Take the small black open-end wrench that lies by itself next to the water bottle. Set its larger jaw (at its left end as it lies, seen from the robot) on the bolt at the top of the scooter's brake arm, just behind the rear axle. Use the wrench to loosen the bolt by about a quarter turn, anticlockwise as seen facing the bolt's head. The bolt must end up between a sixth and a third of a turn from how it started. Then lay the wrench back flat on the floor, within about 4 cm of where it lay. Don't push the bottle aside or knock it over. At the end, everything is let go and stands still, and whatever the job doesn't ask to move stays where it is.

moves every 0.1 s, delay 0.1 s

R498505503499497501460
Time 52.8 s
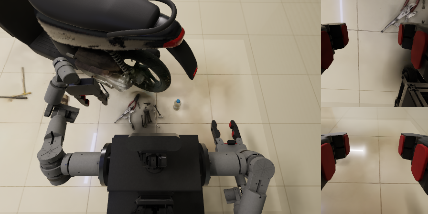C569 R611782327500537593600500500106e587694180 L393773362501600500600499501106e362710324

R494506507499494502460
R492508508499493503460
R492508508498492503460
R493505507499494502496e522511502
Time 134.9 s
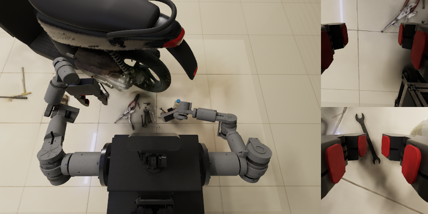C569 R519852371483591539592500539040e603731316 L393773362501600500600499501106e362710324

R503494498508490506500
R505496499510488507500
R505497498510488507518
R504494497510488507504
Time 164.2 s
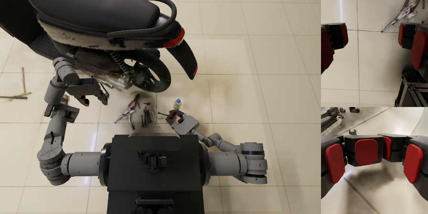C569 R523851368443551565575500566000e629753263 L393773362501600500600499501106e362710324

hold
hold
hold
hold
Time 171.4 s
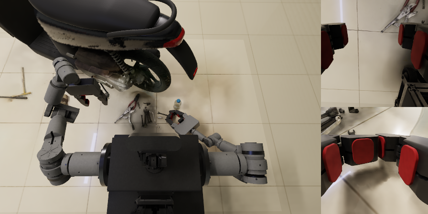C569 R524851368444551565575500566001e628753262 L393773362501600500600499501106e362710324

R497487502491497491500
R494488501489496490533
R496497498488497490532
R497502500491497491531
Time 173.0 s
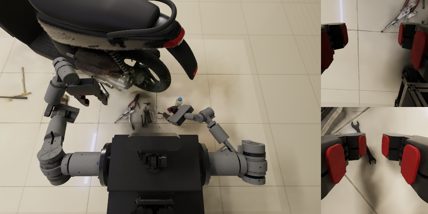C569 R520850370458583538568500574031e609757275 L393773362501600500600499501106e362710324

R500501500500500500512e511495510
hold
hold
R500500500500500500516
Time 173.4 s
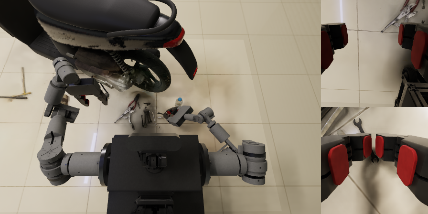C569 R519851369458583537567501574028e611757277 L393773362501600500600499501106e362710324

hold
hold
R500500500500500500518
hold
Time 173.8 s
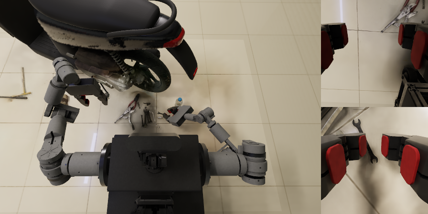C569 R520850369458583537567501574038e611757277 L393773362501600500600499501106e362710324

hold
R500500500500500500519
hold
hold
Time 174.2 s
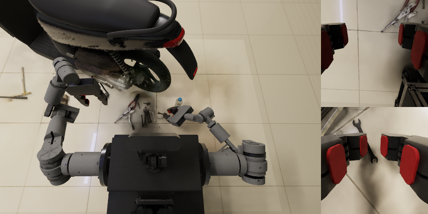C569 R519850369458583537567501574024e611757277 L393773362501600500600499501106e362710324

R500500500500500500524
hold
hold
R500500500500500500520
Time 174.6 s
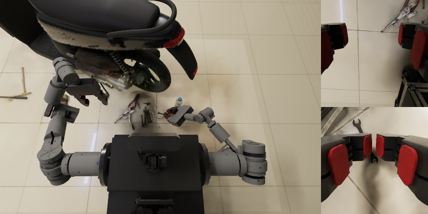C569 R519850369458583537567501574028e611757277 L393773362501600500600499501106e362710324

hold
R500500500500500500508
R500500500500500500514
hold
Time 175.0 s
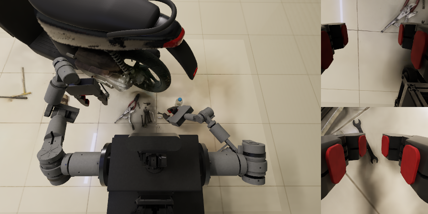C569 R519850369458583537567501574033e611757277 L393773362501600500600499501106e362710324

R500500500500500500510
R500500500500500500509
hold
R500500500500500500511
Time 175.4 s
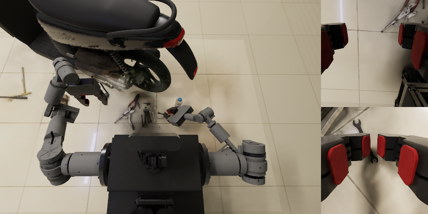C569 R519850369458583537567501574029e611756277 L393773362501600500600499501106e362710324

hold
hold
R500500500500500500516
hold
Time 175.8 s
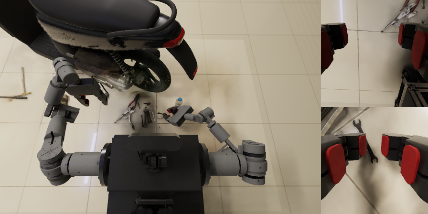C569 R519850369458583537567501574038e611756277 L393773362501600500600499501106e362710324

hold
R500500500500500500518
hold
hold
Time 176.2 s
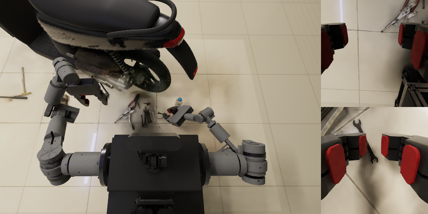C569 R519850369458583537567501574024e611756277 L393773362501600500600499501106e362710324

R500500500500500500519
hold
hold
R500500500500500500525
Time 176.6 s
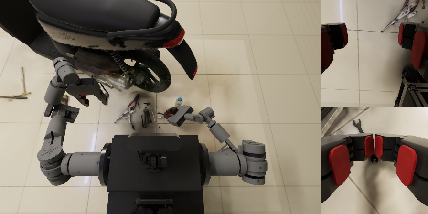C569 R519850369458583537567501574026e611756277 L393773362501600500600499501106e362710324

hold
hold
R500500500500500500518
hold
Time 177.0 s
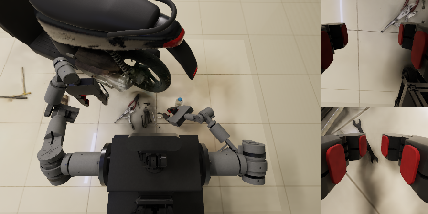C569 R519850369458583537567501574035e611756277 L393773362501600500600499501106e362710324

R500500500500500500508
R500500500500500500515
hold
R500500500500500500510
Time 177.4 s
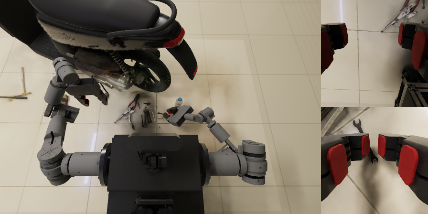C569 R519850369458583537567501574029e611756277 L393773362501600500600499501106e362710324

R500500500500500500509
hold
R499500500500500500511
R500500500500500500510
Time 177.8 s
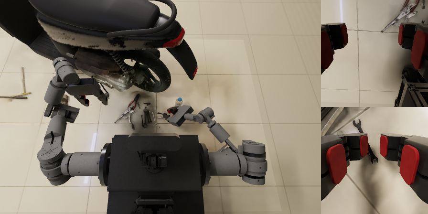C569 R519850369458583537567501574036e611756277 L393773362501600500600499501106e362710324

hold
R500500500500500500514
hold
hold
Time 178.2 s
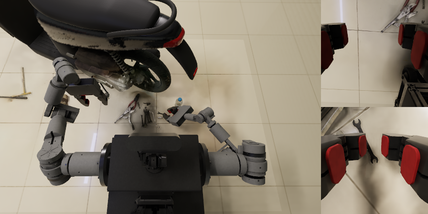C569 R519850369458583537567501574027e611756277 L393773362501600500600499501106e362710324

R500500500500500500517
hold
hold
R500500500500500500517
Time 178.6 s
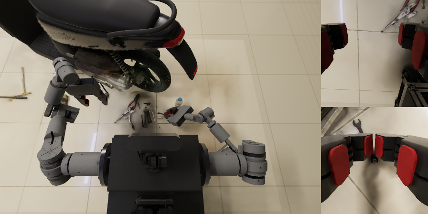C569 R519850369458583537567501574027e611756277 L393773362501600500600499501106e362710324

hold
hold
R500500500500500500518
hold
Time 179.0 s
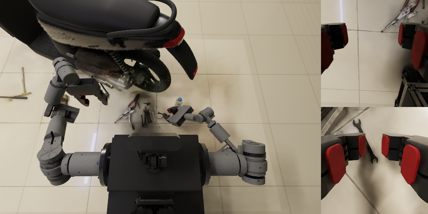C569 R519850369458583537567501574038e611756277 L393773362501600500600499501106e362710324

hold
R500500500500500500517
hold
hold
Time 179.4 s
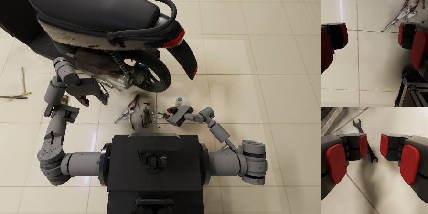C569 R519850369458583537567501574024e611756277 L393773362501600500600499501106e362710324

R500500500500500500524
hold
R500500500500500500505
R500500500500500500515
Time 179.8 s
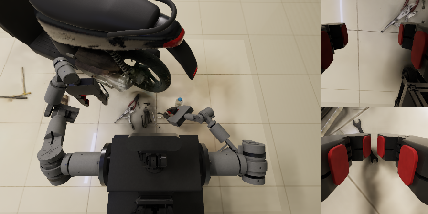C569 R519850369458583537567501574030e611756277 L393773362501600500600499501106e362710324

hold
R500500500500500500508
R500500500500500500515
hold
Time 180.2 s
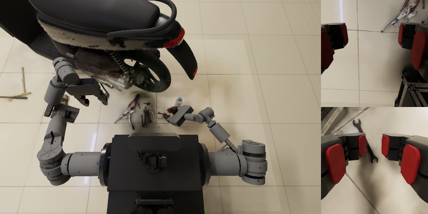C569 R519850369458583537567501574035e611756277 L393773362501600500600499501106e362710324

R500500500500500500508
R500500500500500500514
hold
R500500500500500500510
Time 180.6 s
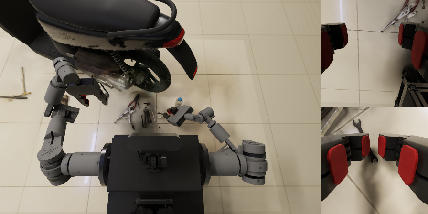C569 R519850369458583537567501574029e611756277 L393773362501600500600499501106e362710324

R500500500500500500509
hold
R500500500500500500511
hold
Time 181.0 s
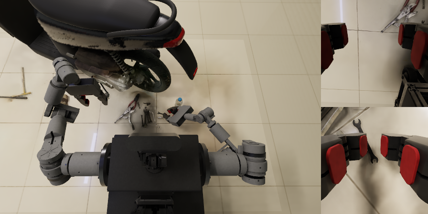C569 R519850369458583537567501574037e611756277 L393773362501600500600499501106e362710324

hold
R500500500500500500514
hold
hold
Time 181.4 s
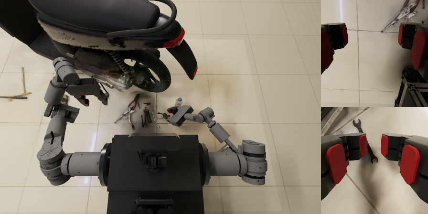C569 R519850369458583537567501574028e611756277 L393773362501600500600499501106e362710324

R500500500500500500516
hold
hold
R500500500500500500516
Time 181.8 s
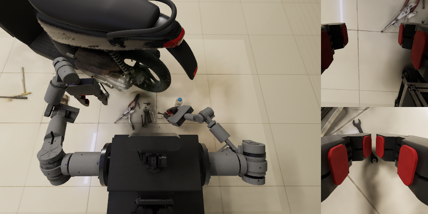C569 R519850369458583537567501574028e611756277 L393773362501600500600499501106e362710324

hold
hold
R500500500500500500517
hold
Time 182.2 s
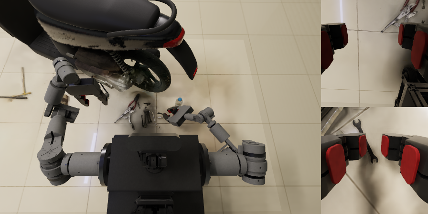C569 R519850369458583537567501574038e611756277 L393773362501600500600499501106e362710324

hold
R500500500500500500517
hold
hold
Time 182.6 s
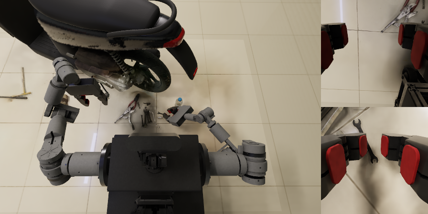C569 R519850369458583537567501574024e611756277 L393773362501600500600499501106e362710324

R500500500500500500517
hold
hold
R500500500500500500525
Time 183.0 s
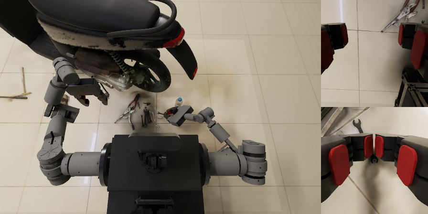C569 R519850369458583537567501574026e611756277 L393773362501600500600499501106e362710324

hold
hold
R500500500500500500522
hold
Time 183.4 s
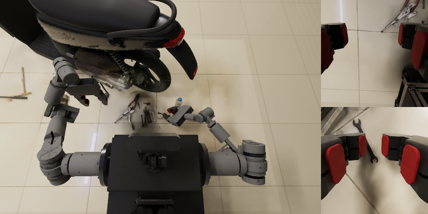C569 R519850369458583537567501574036e611756277 L393773362501600500600499501106e362710324

R500500500500500500506
R500500500500500500516
hold
R500500500500500500510
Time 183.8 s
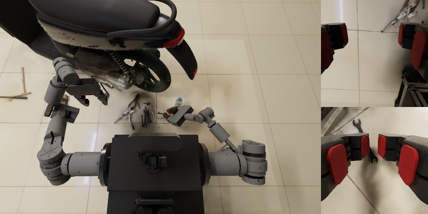C569 R519850369458583537567501574029e611756277 L393773362501600500600499501106e362710324

R500500500500500500509
hold
R500501499500500500511
R499501498
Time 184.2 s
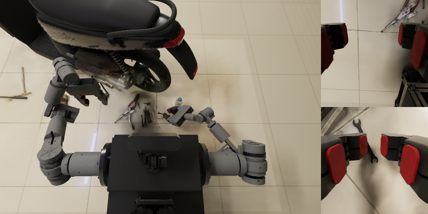C569 R519850369458583537567501574037e611756277 L393773362501600500600499501106e362710324

R499501497
R499501498500500500517e508496507
R499502498e510495509
R500501498
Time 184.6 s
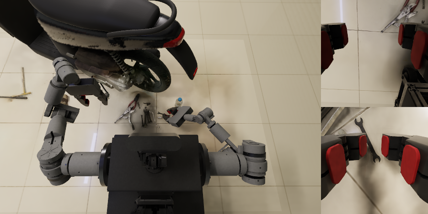C569 R519851367458583537567501574026e612756277 L393773362501600500600499501106e362710324

R499501498500500500517
R499501498
R500501499e506496506
R500502499500500500518e508495508
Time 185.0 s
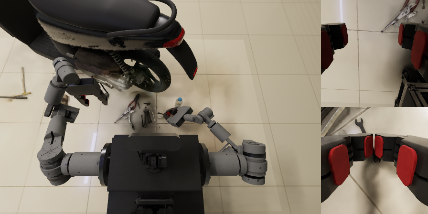C569 R518851367458583537567501574025e614755279 L393773362501600500600499501106e362710324

R501502500500500500472
R500502500500500500475
R499502500500500500506
R500503500500500500506
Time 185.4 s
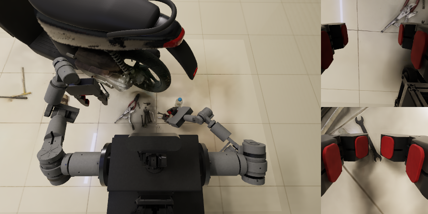C569 R519852367458583537567501574005e615754280 L393773362501600500600499501106e362710324

R500502500500500500506e506496507
R500502500500500500506e507495508
R501502501500500500506
R500502500500500500506
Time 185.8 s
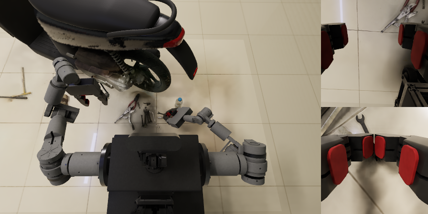C569 R518853367458583537567501574003e617753282 L393773362501600500600499501106e362710324

R500502500500500500506
R500502500500500500506
hold
R500502500e505496506
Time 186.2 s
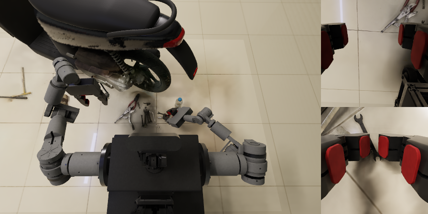C569 R519854367458583537568501574014e617753283 L393773362501600500600499501106e362710324

R500502500e506495507
R500500500
R500500500
hold
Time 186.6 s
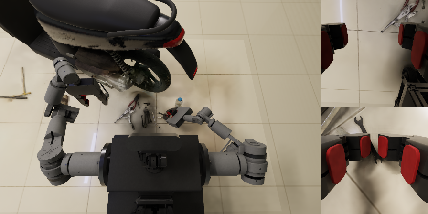C569 R518854368458583537567501574013e618752284 L393773362501600500600499501106e362710324

hold
hold
hold
hold
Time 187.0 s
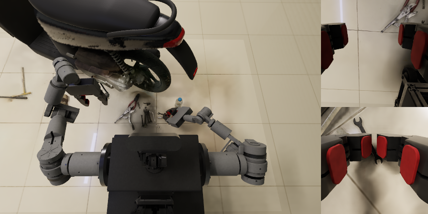C569 R518854368458583538568501574009e618752284 L393773362501600500600499501106e362710324

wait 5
R500500500500500500505
hold
R500500500500500500505
hold
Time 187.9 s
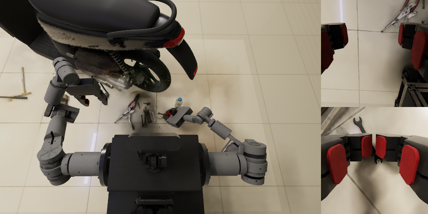C569 R518854368458583538567501574004e618752284 L393773362501600500600499501106e362710324

R500500500500500500506
R500500500500500500506
R500500500500500500506
R500500500500500500506
R500500500500500500506
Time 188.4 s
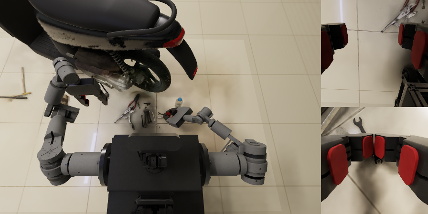C569 R518854368458583538567501574004e618752284 L393773362501600500600499501106e362710324

R500500500500500500506
R500500500500500500506
R500500500500500500506
hold
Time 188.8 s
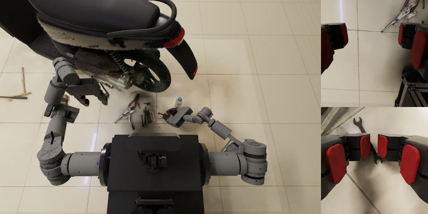C569 R518854368458583538567501574014e618752284 L393773362501600500600499501106e362710324

hold
hold
hold
hold
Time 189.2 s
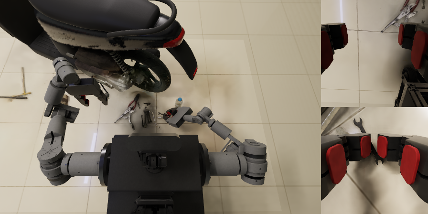C569 R518854368458583538567501574011e618752284 L393773362501600500600499501106e362710324

hold
hold
R500500500500500500505
hold
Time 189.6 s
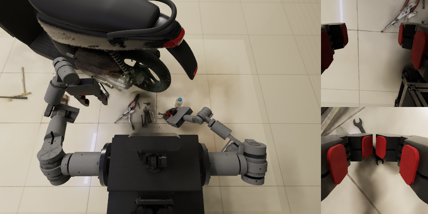C569 R518854368458583538567501574004e618752284 L393773362501600500600499501106e362710324

R500500500500500500506
R500500500500500500506
R500500500500500500506
R500500500500500500506
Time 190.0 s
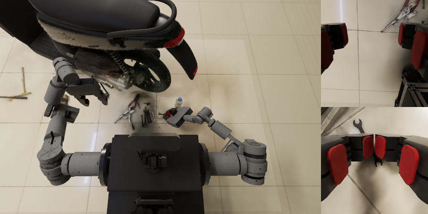C569 R518854368458583538567501574003e618752284 L393773362501600500600499501106e362710324

R500500500500500500506
R500500500500500500506
R500500500500500500506
R500500500500500500506
